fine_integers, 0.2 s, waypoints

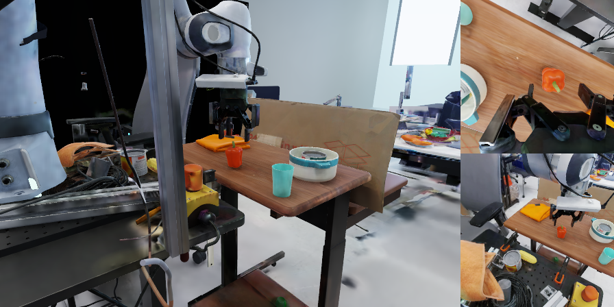R 488 -36 76, -1 -1 -100, -48 88 0, 76. Camera 17 -674 268, 56 78 -28, 81 -58 0
48769,-3588,7560,7669,-30351,94,7615

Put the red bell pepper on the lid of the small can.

48915,-3571,4945,7666,-30407,39,7619
